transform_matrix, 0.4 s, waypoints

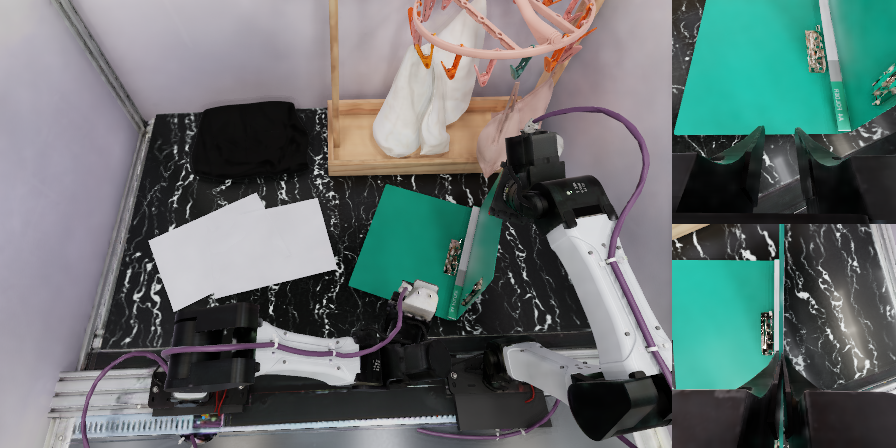R 271 -308 246, 59 -25 -77, -38 -93 1, 1. L 132 -137 113, 86 -39 -34, -40 -92 4, 30. Camera -104 20 899, 48 -1 -88, -4 -100 -1
right matrix: 0.714 -0.378 0.589 0.271 -0.286 -0.926 -0.247 -0.308 0.638 0.008 -0.770 0.246; gripper: 0.001
left matrix: 0.326 -0.397 0.858 0.132 -0.096 -0.917 -0.388 -0.137 0.940 0.044 -0.337 0.113; gripper: 0.030

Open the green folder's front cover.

right matrix: 0.729 -0.127 0.673 0.287 -0.215 -0.975 0.049 -0.341 0.650 -0.180 -0.738 0.240; gripper: 0.000
left matrix: 0.305 -0.668 0.678 0.189 -0.250 -0.744 -0.620 -0.136 0.919 0.020 -0.394 0.104; gripper: 0.059
